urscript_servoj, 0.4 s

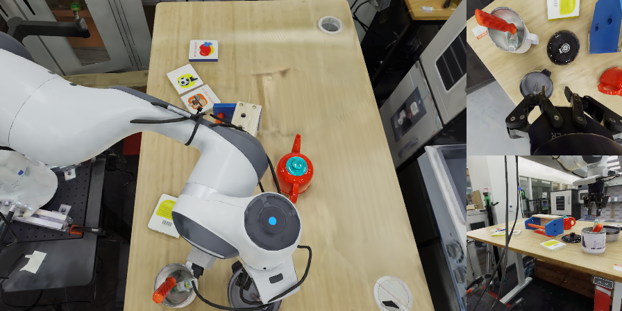R joints -18 31 -9 -81 7 112 1, 644 -287 131, 0 3 -100, 49 87 2, 53. Camera 588 -392 848, 3 45 -89, 100 -6 1
servoj([-0.3128, 0.5364, -0.1507, -1.4209, 0.1180, 1.9533, 0.0105])
rq_move(101)

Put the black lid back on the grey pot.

servoj([-0.2381, 0.2562, -0.1063, -1.9622, 0.0441, 2.2364, -0.1185])
rq_move(102)
